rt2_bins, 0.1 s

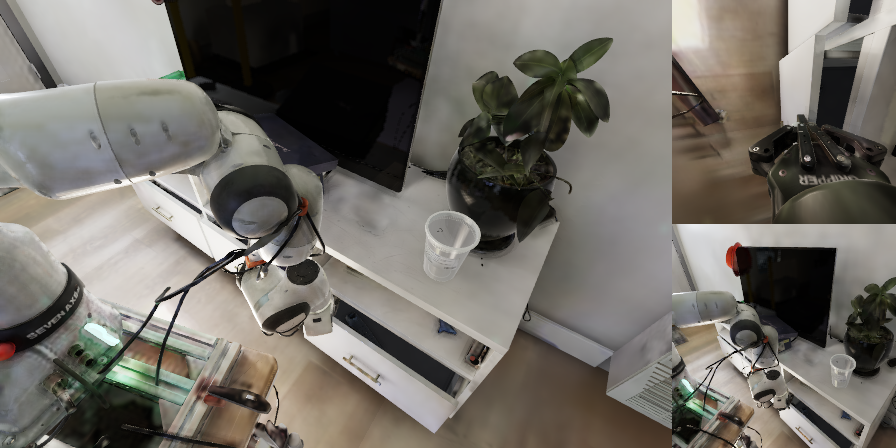R 342 -301 270, 21 -7 -98, 92 -32 22, 0. Camera -113 -480 1203, 65 22 -72, 32 -95 0

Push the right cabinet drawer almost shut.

0 133 126 128 127 125 128 255
